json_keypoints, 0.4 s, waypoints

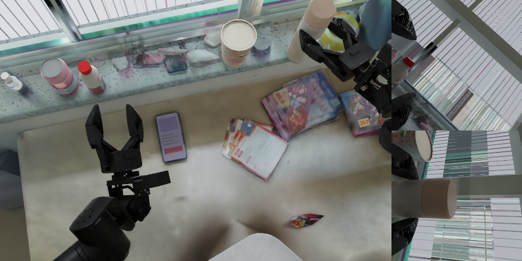R 605 -384 319, 92 37 -12, 37 -93 -1, 63. L 524 134 299, 96 -7 26, 15 -67 -73, 87. Camera 190 12 1021, 29 -7 -95, -23 -97 0
{"right": {"points": [494.1, -427.6, 334.1, 589.3, -344.9, 319.7, 620.0, -422.2, 319.1]}, "left": {"points": [408.1, 142.5, 267.5, 531.6, 98.5, 259.9, 515.8, 169.8, 337.4]}}

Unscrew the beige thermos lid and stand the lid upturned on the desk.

{"right": {"points": [446.9, -385.5, 331.6, 525.6, -289.5, 317.4, 564.9, -347.0, 317.6]}, "left": {"points": [398.0, 155.4, 245.5, 515.7, 97.2, 247.0, 486.9, 138.5, 340.6]}}
